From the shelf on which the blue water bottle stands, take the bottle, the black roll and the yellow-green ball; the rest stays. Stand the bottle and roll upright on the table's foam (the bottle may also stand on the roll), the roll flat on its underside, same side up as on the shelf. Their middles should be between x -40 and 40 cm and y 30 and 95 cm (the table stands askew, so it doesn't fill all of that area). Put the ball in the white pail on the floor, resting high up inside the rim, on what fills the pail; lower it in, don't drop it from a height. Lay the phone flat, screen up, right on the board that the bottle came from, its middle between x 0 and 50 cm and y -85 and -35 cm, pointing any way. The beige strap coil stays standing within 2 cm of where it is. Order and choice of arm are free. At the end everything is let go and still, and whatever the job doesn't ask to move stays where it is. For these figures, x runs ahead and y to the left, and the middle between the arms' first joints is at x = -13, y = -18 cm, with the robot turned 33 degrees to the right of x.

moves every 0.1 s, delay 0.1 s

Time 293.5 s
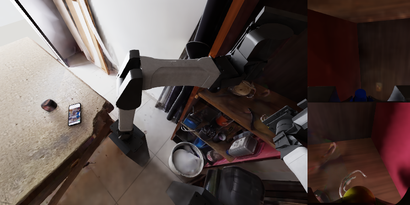C558 R632619296572545554560499420053 L584560351546492588589507454027

R445508447496500504490 L429471456501505494490
R444515449493497506490 L421477469499508495490
R448529462486492512490 L418484488498514495490
R452541474481488517490 L421488502497519493490
R457550486478484520490 L429493515496519491490
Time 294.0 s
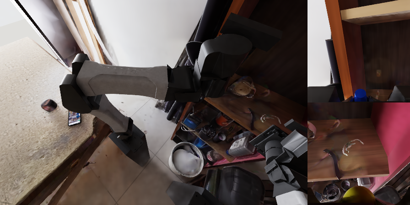C558 R610623277564558551565495424053 L555559336555495583583511446027

R459549495478481522490 L437496522496516490490
R460549499477479522490 L447500529498508491490
R460546501478478521490 L454505534499501492490
R459554501479478520490 L457509539500495494490
R459563499479478519490 L455512542500492496490
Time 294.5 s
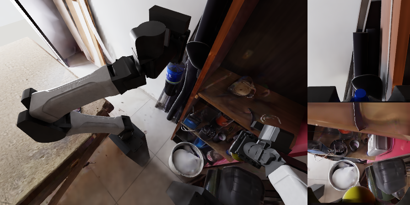C558 R595644273532588535581494442053 L524563354553497585585504447027

R461571498480480516490 L450511541501489496490
R464574497483482513490 L447507539503488496490
R467577493485485510490 L443504534504487495490
R468580487484487508490 L440503530505486496490
R469582481484489507490 L437504524505485496490
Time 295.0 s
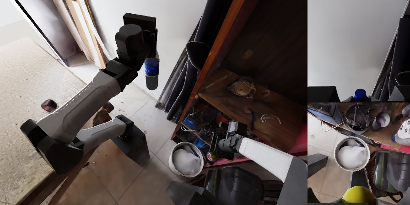C558 R582674277509598518593498463053 L496574375526501596596503474027

R472581480485490506490 L436504520506485497490
R478578485488492505490 L433504515506484497490
R484576493491493504490 L432503512506484498490
R489576497494495503490 L432504510506484499490
R491576496496496502490 L432505510505485499490
